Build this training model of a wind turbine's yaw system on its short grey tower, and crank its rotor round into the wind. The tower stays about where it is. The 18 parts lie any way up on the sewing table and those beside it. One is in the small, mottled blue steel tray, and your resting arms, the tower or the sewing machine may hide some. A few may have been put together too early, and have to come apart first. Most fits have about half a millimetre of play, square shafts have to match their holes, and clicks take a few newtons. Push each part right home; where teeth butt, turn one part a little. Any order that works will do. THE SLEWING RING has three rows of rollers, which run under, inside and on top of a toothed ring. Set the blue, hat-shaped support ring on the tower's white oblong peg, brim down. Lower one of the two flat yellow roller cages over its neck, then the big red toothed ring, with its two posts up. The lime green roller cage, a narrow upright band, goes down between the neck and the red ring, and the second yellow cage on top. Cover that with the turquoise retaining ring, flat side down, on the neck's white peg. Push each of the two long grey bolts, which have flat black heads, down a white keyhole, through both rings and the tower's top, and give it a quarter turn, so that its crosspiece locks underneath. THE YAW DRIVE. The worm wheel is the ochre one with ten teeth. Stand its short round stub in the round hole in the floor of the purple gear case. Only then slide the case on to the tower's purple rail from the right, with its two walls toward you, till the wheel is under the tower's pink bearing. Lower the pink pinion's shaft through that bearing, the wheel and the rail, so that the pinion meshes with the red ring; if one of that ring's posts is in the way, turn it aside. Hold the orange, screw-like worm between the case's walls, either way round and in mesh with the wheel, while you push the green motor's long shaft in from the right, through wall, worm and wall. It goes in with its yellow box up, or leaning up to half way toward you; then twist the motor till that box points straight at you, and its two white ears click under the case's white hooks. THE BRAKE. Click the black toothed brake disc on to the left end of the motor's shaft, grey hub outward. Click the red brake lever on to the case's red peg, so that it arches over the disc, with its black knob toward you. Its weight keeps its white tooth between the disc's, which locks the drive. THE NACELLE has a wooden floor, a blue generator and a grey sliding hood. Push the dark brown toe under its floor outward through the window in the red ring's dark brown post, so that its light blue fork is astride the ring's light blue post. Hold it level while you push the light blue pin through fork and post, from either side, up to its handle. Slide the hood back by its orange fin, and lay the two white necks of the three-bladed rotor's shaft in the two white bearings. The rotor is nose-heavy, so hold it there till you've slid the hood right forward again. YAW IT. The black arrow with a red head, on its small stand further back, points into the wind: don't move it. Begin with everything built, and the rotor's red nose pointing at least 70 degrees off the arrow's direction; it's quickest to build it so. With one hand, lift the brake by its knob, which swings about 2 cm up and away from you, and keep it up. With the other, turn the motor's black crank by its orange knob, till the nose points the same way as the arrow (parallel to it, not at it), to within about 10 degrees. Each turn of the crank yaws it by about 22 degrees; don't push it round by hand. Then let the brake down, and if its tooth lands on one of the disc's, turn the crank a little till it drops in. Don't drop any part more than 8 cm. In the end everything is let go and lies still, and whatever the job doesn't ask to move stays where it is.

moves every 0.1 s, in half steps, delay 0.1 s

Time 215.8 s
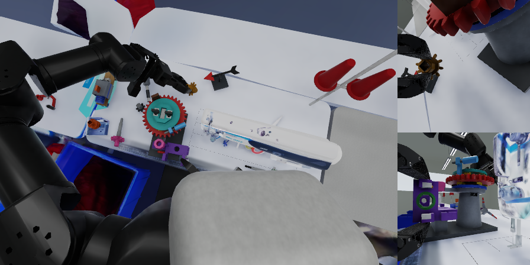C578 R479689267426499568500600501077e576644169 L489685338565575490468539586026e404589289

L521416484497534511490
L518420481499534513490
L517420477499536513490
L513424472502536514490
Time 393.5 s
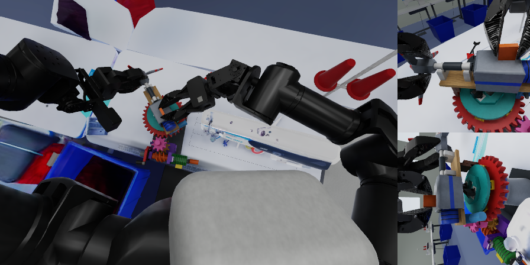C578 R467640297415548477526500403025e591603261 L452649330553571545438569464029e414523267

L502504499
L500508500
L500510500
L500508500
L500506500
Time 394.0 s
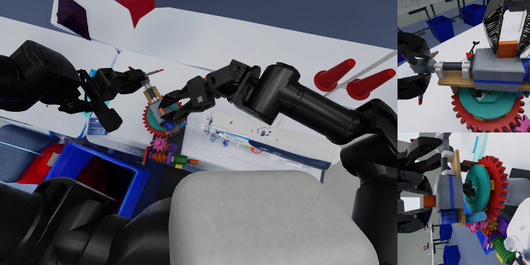C578 R467640297415548477526500403025e591603261 L453650329554571545438570464029e414524268

L500504500
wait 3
R499500502
L500502500
R495500512
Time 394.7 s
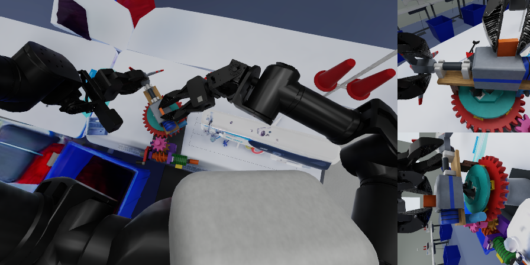C578 R467640297415548477526500403025e591603262 L453651329554571545438570465029e413524268

R491500519
R486500524
R486500526
R486500526
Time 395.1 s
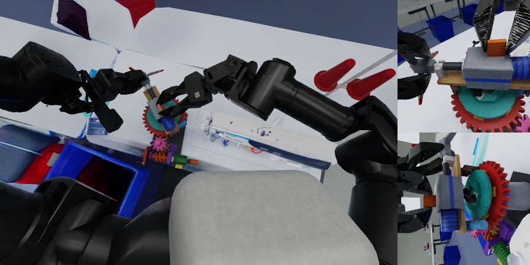C578 R465640301415548477526500403025e588603263 L453651329554571545438570465029e413525269

R488500524
R490500517
R492500517
R492500517
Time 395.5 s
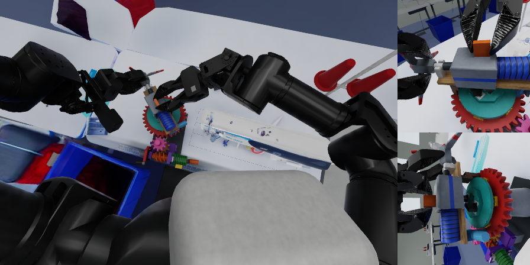C578 R463640305415548477526500403025e584603265 L453651329554571545438570465029e413525269

R492500517
R492500517
R493500514
R493500512
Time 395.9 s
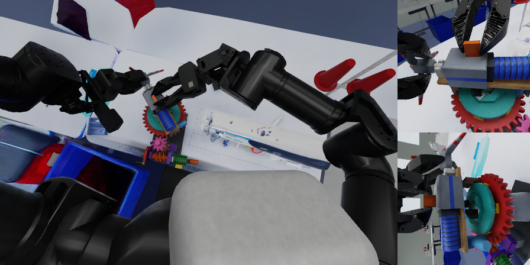C578 R461640308415548477526500403025e581602266 L453651329554571545438570465029e413525269

R495500512e490486509
R496500509e493486506
R498500507
R496500507
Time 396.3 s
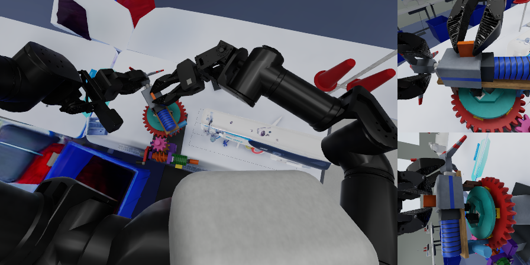C578 R460640310415548477526500403025e579601268 L453651329554571545438570465029e413525269

R496500507
R496500507
R496500507
R496500507
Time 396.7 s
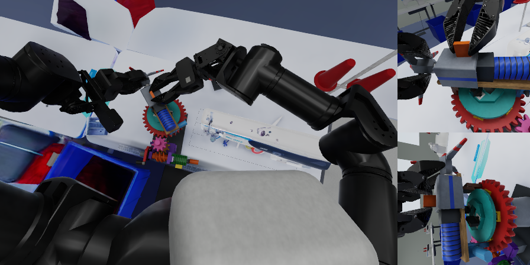C578 R459640311415548477526500403025e578601268 L453651329554571545438570465029e413525269

R498500507
R498500507
R498500507
R496500507
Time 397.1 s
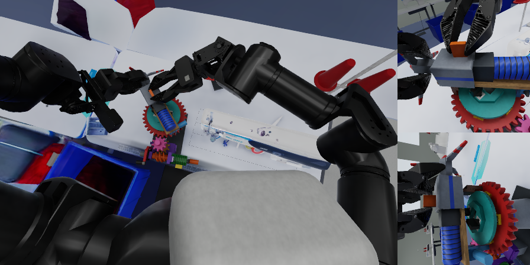C578 R458640312415548477526500403025e576601269 L453651329554571545438570465029e413525269

R498500507
R497500505
R498500507e495488505
R497500505e495486505
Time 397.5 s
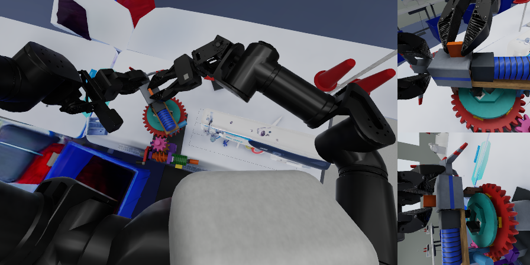C578 R458640313415548477526500403025e575600269 L453651330554571545438570465029e413525269

R499500504
hold
hold
hold
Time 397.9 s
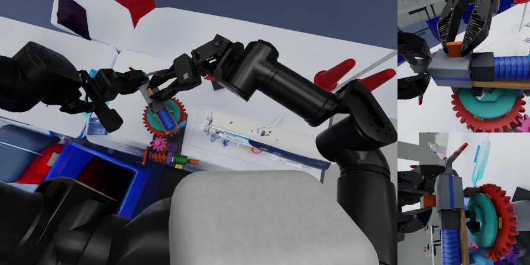C578 R458640313415548477527500404025e575599269 L453651330554571545437570465029e413525269

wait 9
R499500504500502500514 L500500500500500500514
R499500504500502500512 L500500500500500500512
R499498502500500500510 L500500500500500500510
R496488499
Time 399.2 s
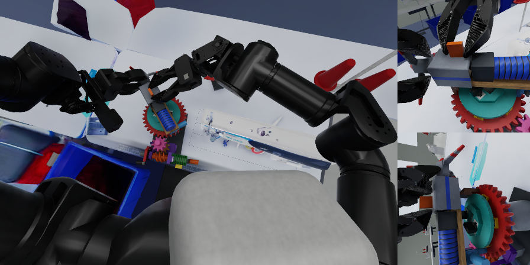C578 R458642314416549477525499403034e575599269 L453651330554571545437570465038e413525269

R496490499
R498492501
R498496499
hold
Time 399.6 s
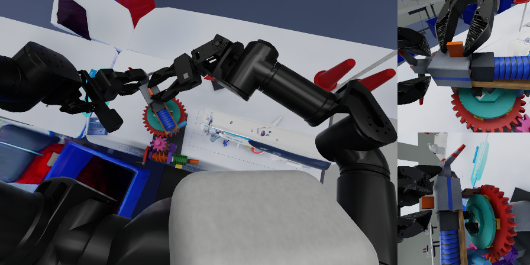C578 R458641314416549477526500403035e575599270 L453651330554571545437570465039e413524268

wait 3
L483480490e504484482
L448438466501500502500e510452437
L416402448503498503500e516432398
L422412457504494501500e514446405
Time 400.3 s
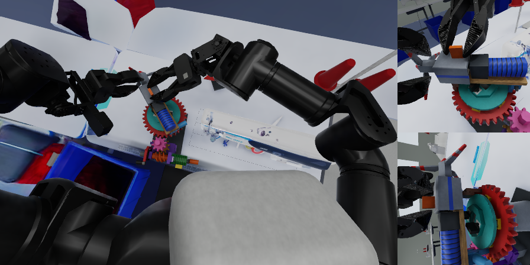C578 R458641314416548477526500403035e574599270 L447644324554572544437569465039e414520262

L456456481504492501500e506476451
L484488496
hold
hold
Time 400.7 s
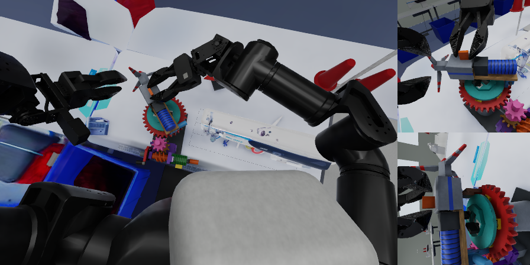C578 R458641314416548477526500403035e574599270 L440636320553571547438570464039e416514252

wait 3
L496516493493498498500e495508512
L491558465471492493500e482526540
L482610424444482486500e466554573
L479642381426474478500e450584594
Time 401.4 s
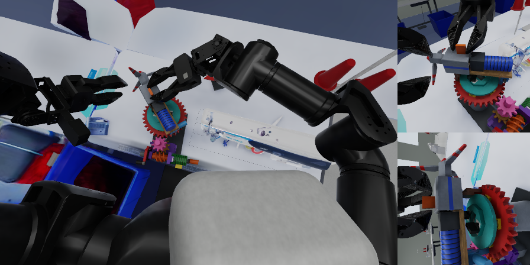C578 R458641314416548477526500403035e574599270 L439643315554575539442566452039e413518257

L477648345413468476500e440610595
L482630323408466475500e437626581
L484600324417466475500e439630560
L485568341427468476500e445620535
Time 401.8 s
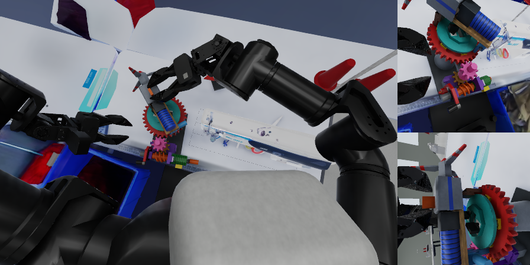C578 R458641314416548477526500403035e574599270 L437668284563577505467533411039e403538273

L485542374443474482500e455598516
L490522422466484488500e472562505
L494510469486494495500e488526501
L496504493
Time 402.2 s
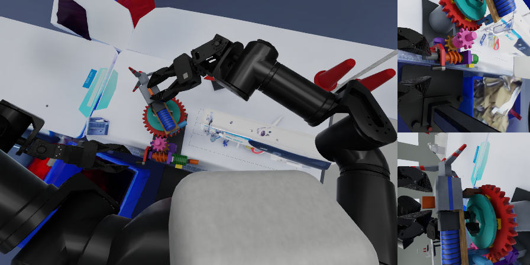C578 R458641314416548477526500403035e574599270 L435675263572569491484504401039e395554277

hold
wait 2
R507498502498502501500e506498498
R520494507492506500500e516496498
R541490514484512500500e530490494
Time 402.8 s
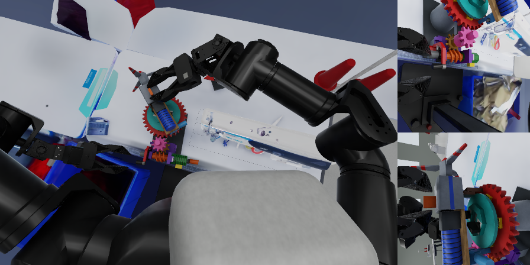C578 R458640314415548477525498403035e576598269 L434676262572569490484503401039e395555277

R559482519478518502500e543486491
R575476524471522501500e553482488
R586468521466524503500e559478482
R593456517462524506500e567474478
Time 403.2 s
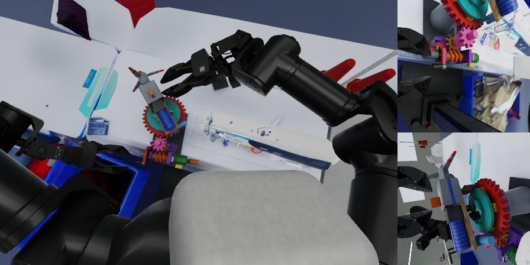C578 R470636317412542479513480403035e584595267 L434676262572569490484503401039e395555277

R600448511458524507500e569470473
R600440504457524509500e572470466
R598430495459522511500e570468461
R594424487460520513500e569468457
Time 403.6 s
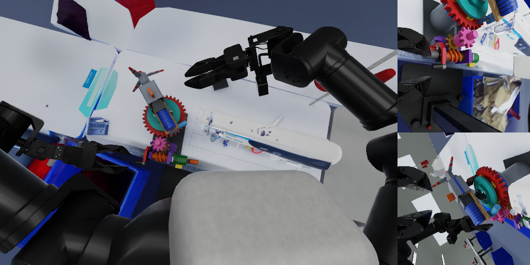C578 R489624317406530483500451413035e598590261 L434676262572569490484503401039e395555277

R588418481462518514500e564470454
R583418476465514516500e558474454
R574420474469510516500e550476456
R561426473473508515500e543478458
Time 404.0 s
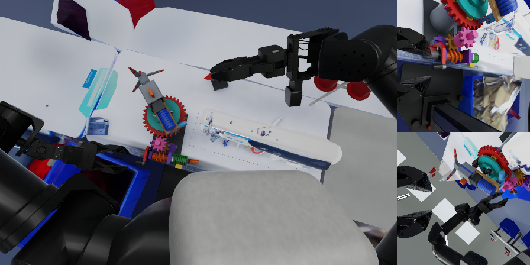C578 R506607313402515487498429430035e610584253 L434676262572569490484503401039e395555277

R549438475479506514500e534482464
R536456480486504510500e525488471
R522476488491502505500e516494481
R509492494e506498492
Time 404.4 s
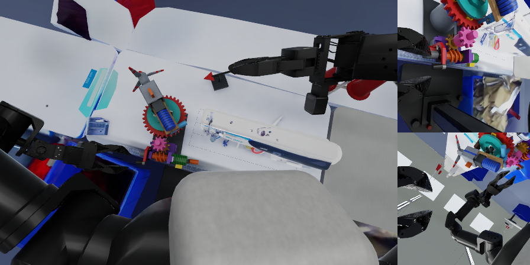C578 R515595308401504490503420440035e616581247 L434676262572569490484503401039e395555277

hold
hold
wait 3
R505512495498502501500e508506490
R516544483488508501500e521522470
